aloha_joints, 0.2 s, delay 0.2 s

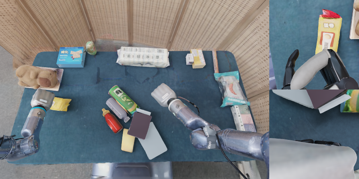R joints 85 -59 -10 -109 -26 37 -35, 435 -139 165, -20 -7 -98, 64 74 -19, 2, tips -18 102 99, -44 115 129, -43 84 83, -61 79 76, -73 80 61. L joints -69 -61 25 -105 10 59 53, 400 451 137, -16 26 -95, 98 -3 -17, 82, tips 20 81 132, 32 153 141, 29 76 82, 46 81 73, 59 83 56. Camera 226 -9 858, 36 1 -93, 3 -100 0
[-1.206, -1.072, 0.430, -1.833, 0.180, 1.028, 0.922, 0.83, 0.020, 0.081, 0.132, 0.032, 0.153, 0.141, 0.029, 0.076, 0.082, 0.046, 0.081, 0.073, 0.059, 0.083, 0.056, 1.482, -1.028, -0.168, -1.894, -0.455, 0.641, -0.614, 0.02, -0.018, 0.102, 0.099, -0.044, 0.115, 0.129, -0.043, 0.084, 0.083, -0.061, 0.079, 0.076, -0.073, 0.080, 0.061]

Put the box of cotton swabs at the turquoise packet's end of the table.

[-1.206, -1.072, 0.430, -1.833, 0.180, 1.028, 0.922, 0.89, 0.020, 0.082, 0.132, 0.032, 0.152, 0.142, 0.029, 0.076, 0.082, 0.046, 0.081, 0.073, 0.059, 0.083, 0.056, 1.304, -1.050, -0.019, -1.940, -0.875, 0.584, -0.502, 0.71, -0.027, 0.094, 0.117, -0.049, 0.137, 0.134, -0.043, 0.084, 0.083, -0.061, 0.079, 0.076, -0.073, 0.080, 0.061]
